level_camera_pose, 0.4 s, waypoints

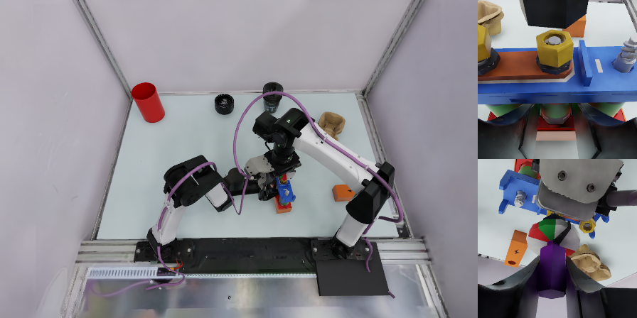R 145 749 406, 0 100 0, -47 0 88, 26. L 139 898 405, 99 6 14, 14 1 -99, 36. Camera 969, -1 86 51, 100 2 0
R536687352500600500453500588026 L535725351599506514514501401036

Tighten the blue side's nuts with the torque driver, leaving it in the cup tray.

R537690351499600500470500596013 L535725351599506514514501401020
